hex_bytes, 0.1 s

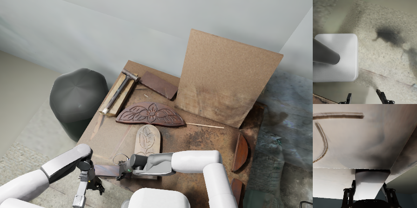R -173 1267 282, -50 87 3, -6 0 -100, 58. L -275 1180 163, -2 93 -37, -100 0 6, 70. Camera 1292, 2 88 48, 100 -2 0

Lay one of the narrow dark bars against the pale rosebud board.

8017EC7F880A8057F2620800800800800800800000
